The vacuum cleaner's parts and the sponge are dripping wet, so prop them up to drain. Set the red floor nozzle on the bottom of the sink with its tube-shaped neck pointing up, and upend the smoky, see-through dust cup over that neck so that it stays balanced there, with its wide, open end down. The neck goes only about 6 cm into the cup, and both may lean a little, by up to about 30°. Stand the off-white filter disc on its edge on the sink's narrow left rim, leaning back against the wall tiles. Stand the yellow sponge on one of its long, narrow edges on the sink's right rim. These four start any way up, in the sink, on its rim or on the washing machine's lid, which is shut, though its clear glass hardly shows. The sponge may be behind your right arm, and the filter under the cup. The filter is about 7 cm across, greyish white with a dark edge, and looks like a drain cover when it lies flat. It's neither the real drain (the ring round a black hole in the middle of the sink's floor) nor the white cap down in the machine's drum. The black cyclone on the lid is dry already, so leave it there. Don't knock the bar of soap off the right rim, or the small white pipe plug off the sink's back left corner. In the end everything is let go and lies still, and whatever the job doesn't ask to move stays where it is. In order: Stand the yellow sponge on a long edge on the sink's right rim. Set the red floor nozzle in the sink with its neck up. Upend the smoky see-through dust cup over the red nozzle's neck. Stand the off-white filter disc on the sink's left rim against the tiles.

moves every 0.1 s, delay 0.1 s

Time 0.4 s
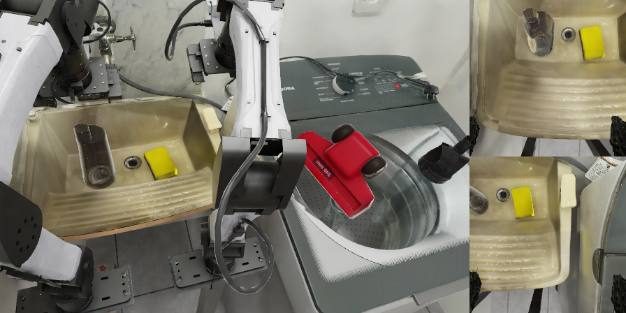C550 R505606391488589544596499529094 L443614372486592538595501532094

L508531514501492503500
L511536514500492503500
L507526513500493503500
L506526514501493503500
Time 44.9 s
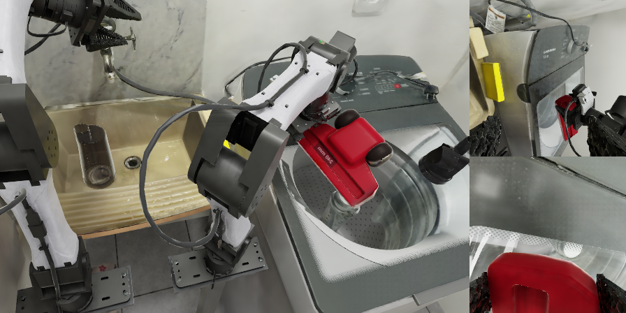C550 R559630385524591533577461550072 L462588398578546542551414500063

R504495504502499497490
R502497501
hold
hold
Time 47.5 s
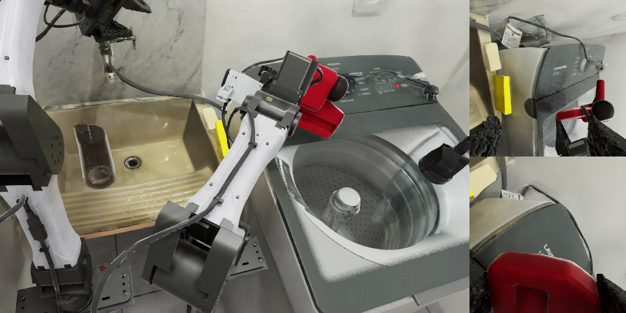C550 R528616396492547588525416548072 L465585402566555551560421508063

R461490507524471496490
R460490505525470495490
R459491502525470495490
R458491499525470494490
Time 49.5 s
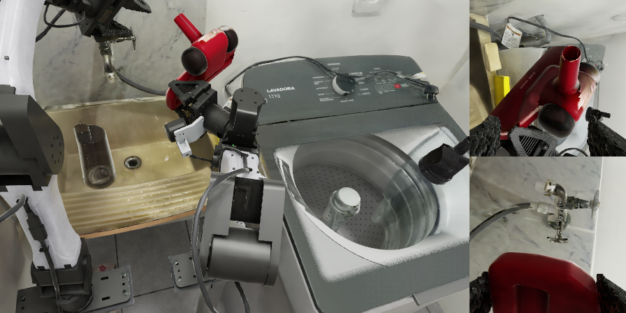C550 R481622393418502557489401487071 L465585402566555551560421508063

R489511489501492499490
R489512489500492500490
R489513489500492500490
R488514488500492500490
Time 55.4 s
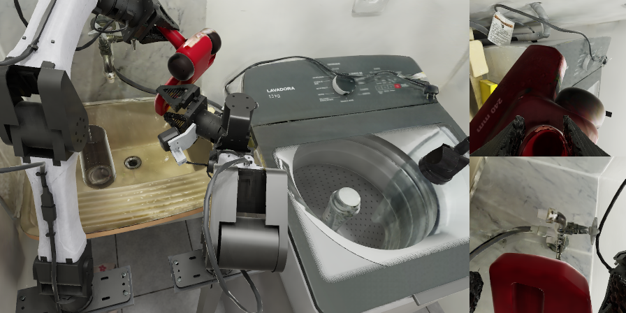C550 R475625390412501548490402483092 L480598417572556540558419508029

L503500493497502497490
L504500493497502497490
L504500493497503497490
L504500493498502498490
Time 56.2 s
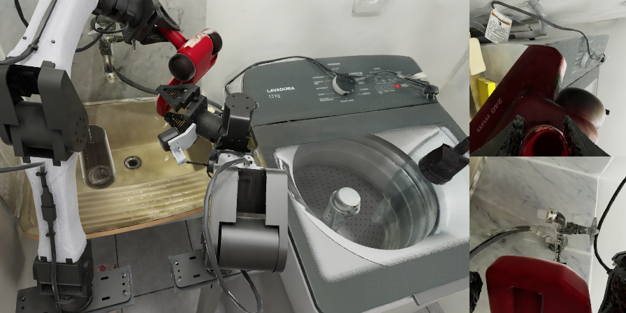C550 R475625390412501548490402483092 L480598417574555539557418509029

R512501494 L500499498
R521501487
R528504482497499500500
R532512478494499501500 L499501499505501502490
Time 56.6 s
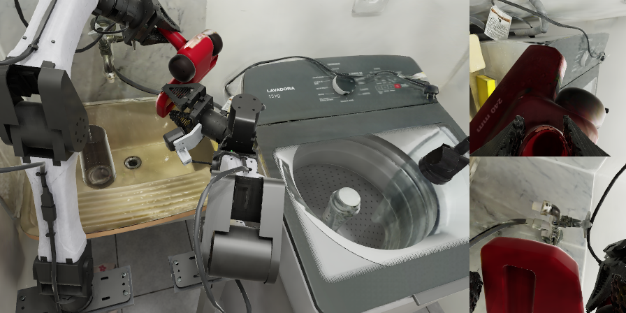C550 R480622389414499551489403480092 L481599416574556538557418509029

R533518475492499501500 L499503499509503504490
R530524477487501504500 L498506499515505506490
R527525480483504507500 L497505503521506508490
R522523485480506510500 L496506505525507510490
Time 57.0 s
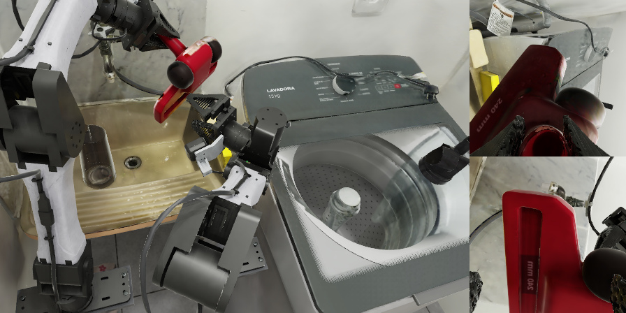C550 R493624384418501557488402484092 L481601413574556537558419506029

R520521489478508513500 L495504507528507511490
R516517492477509514500 L493504508529507511490
R514513494478510514500 L492504508530506512490
R510508494478511513500 L491505507530505512490
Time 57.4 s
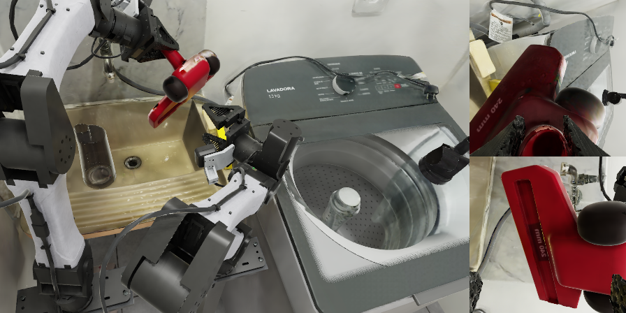C550 R500629382425504566497400502092 L481605409574554540563423487029

R509505495478513512500 L489505506531505512490
R509504496478515511500 L487505504532504512490
R509506496476517512500 L485505504532503512490
R508506496477516512500 L484507502533503511490
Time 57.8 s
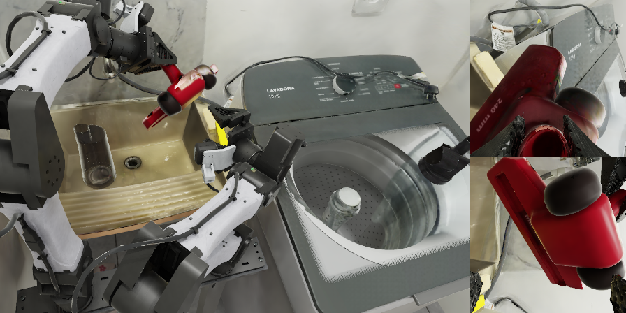C550 R502628380432508573505402516092 L480609404574550545566432468029

R507506496477516511500 L483509501533502511490
R507505496481513509500 L483516500534502510490
R506504496484511508500 L483519499534502509490
R504504497488507506500 L487509505528501507490
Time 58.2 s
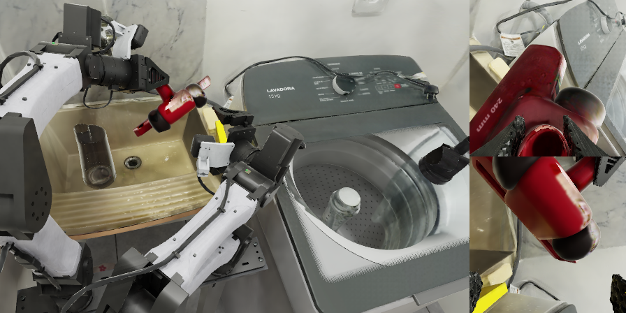C550 R503628379441516579515406530092 L476618398572545552569445453029

R503503498491505505500 L488509509527500506490
R502501499494503504500 L489511510528500505490
R502500499496502503500 L489515507526500505490
R501499499497502502500 L488521510524499505490
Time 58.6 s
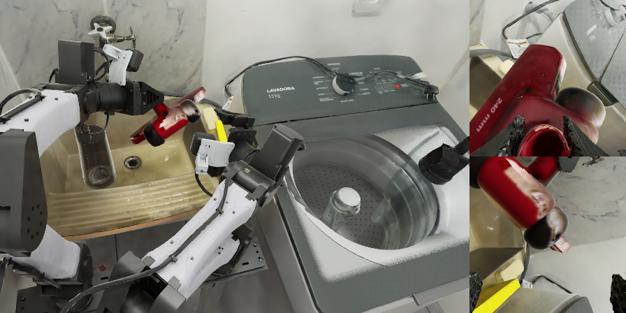C550 R504630378443520580519409536092 L474628395572539558570454445029

R501498499498502502500 L488520514524498506490
R502498500 L489518516523498506490
R501498500 L489526519520498506490
L488532520518497507490
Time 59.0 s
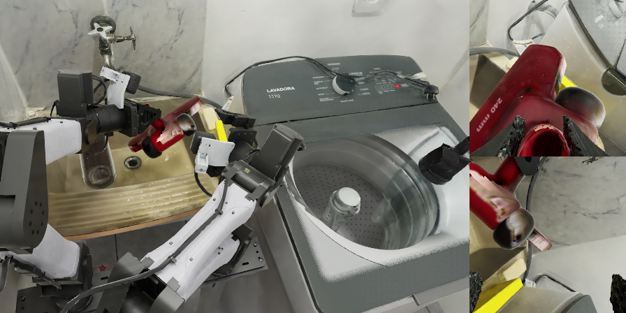C550 R504630378444520581521410537092 L473637394571533562570463439029

L488530519517497507490
L487531519517497508490
L486531521517496509490
L486528520516496509490
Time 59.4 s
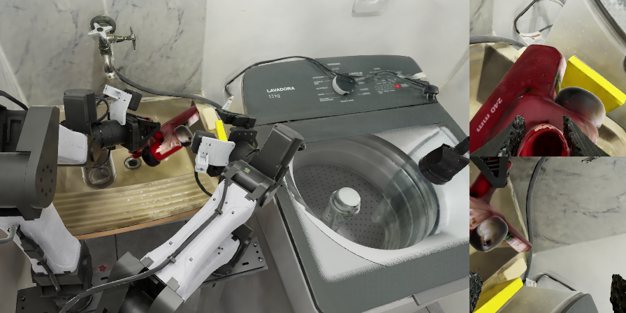C550 R504630378444520581522410538092 L471650396571531564571468437029

L487532519514496510490
L486534521514495512490
L486532521513495512490
L485535523512495513490
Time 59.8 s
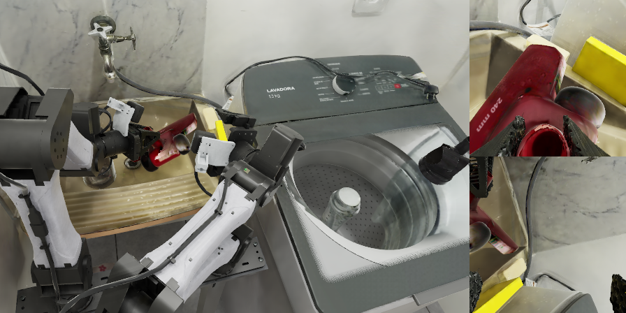C550 R504629378445520581522410538092 L471661398570532564571475435029

L486535526512495514490
L486531528512495514490
L487531532512495515490
L488531534512496517490
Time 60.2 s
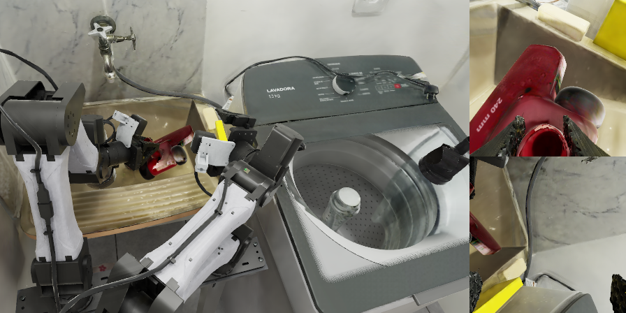C550 R504629378445520581522410538092 L469674401567537564573481435029

L489525530511496515490
L491528527508497516490
L493529524506498516490
L494528522505498515490
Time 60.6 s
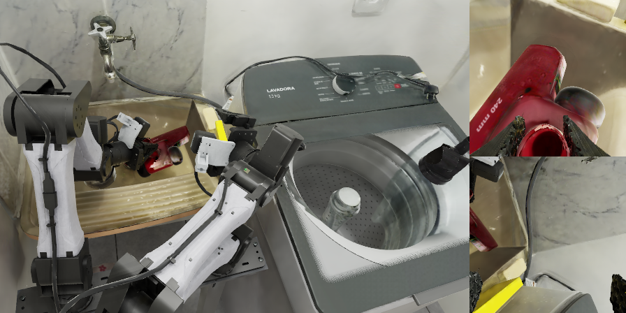C550 R504629378445520581522410538092 L467681407563540567575491434029

L494531517501498515490
L493532512499498515490
L494533511498498515490
L494529509498498513490
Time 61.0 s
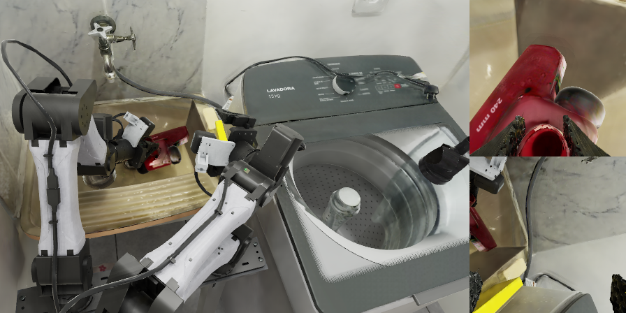C550 R504629378445520581522410538092 L467686412560545566574500433029

L494529507498498512490
L494527507497498512490
L494527507497498513490
L495527507497498513490
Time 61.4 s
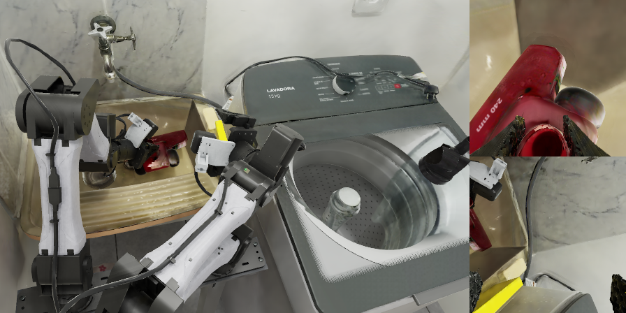C550 R504629378445520581522410538092 L467689413557551565574503433029

L495527506497498513490
L494527505496498513490
L493524505497498511490
L493522504498498509490
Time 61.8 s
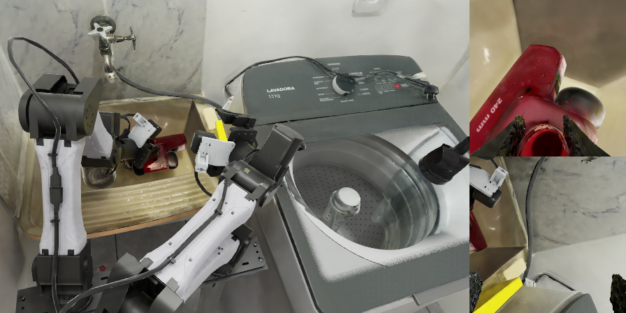C550 R504629378445520581522410537092 L467692414553557563573506432029

L494519503499498508490
L494518504500498507490
L495516505500498506490
L495515505501498506490
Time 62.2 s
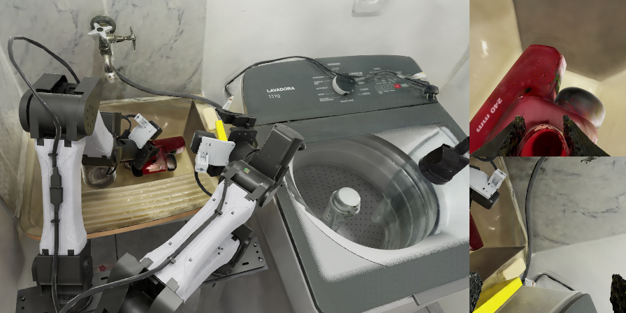C550 R504629378445520581522410537092 L467693413552559561573507432029

L496513504501499505490
L497507503501499504490
L498500505503499502490
L499496506503500501490
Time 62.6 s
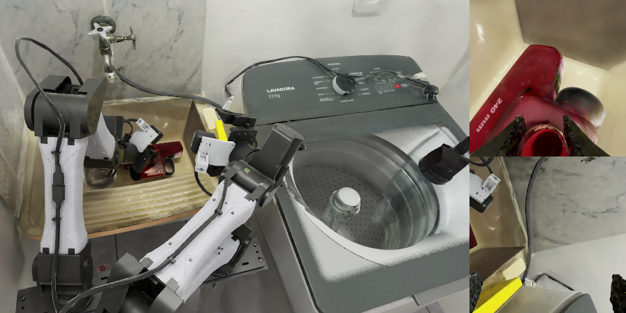C550 R504629378445520581522410537092 L466698413548563561573509433029

L500496504
L500497503
L501498501
hold
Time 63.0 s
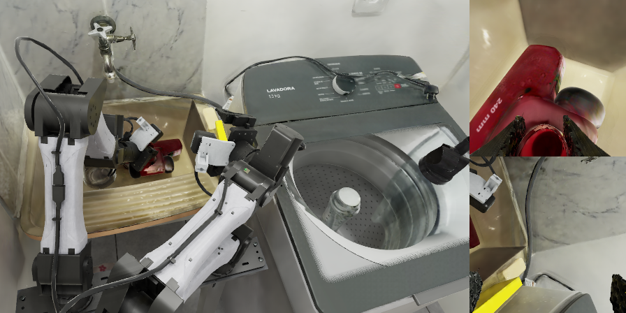C550 R504629378445520581522410537092 L465697414548562562573511433029

hold
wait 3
L501503500
L501506501
L501508501
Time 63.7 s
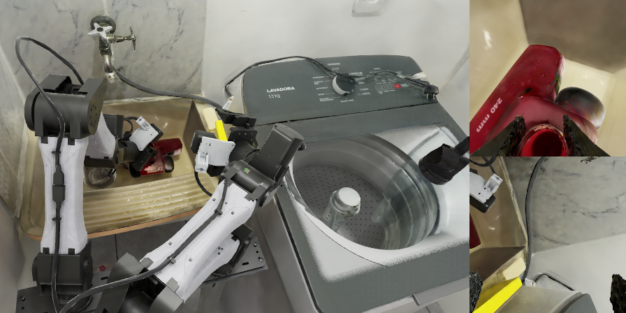C550 R504629378445520581522410537092 L465697415548562563573511433029

L502508502
L502507502
L501506502
L501506502
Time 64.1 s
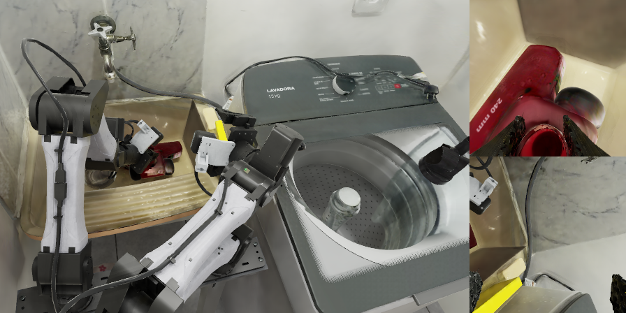C550 R504629378445520581522410537092 L465701414548562562573511433029

L501507502
L501506502
L501506502
L501506502
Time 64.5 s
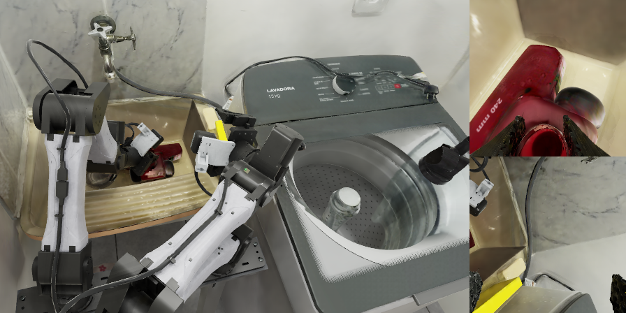C550 R504629378445520581522410537092 L466703414548562562573511433029

L501506502
L501505500
L500500500500500500490
L500500500
